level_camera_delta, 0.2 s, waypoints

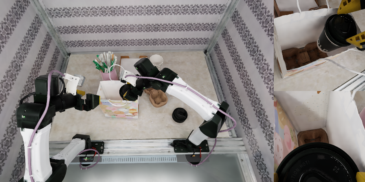R -55 667 391, -69 71 15, 21 0 98, 70. L -208 576 308, 53 64 55, 84 -34 -41, 93. Camera 948, -1 87 50, 100 1 0

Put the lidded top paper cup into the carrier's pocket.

R500500500500500500497 L500500500500500500500
